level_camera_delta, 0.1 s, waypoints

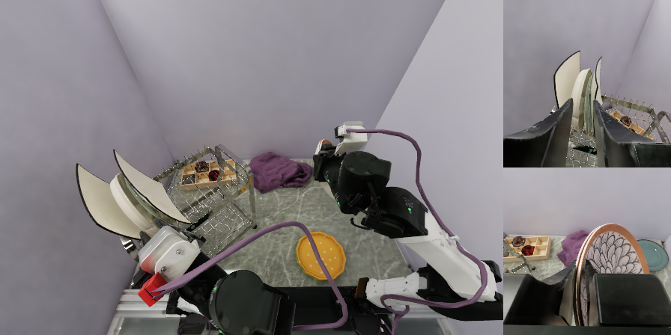R 178 375 376, -7 8 99, 100 2 7, 12. L -180 308 139, -79 -32 53, 60 -20 77, 28. Camera 880, -2 74 67, 100 3 0

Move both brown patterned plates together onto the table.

R580584505484532476488 L498554543474506484501
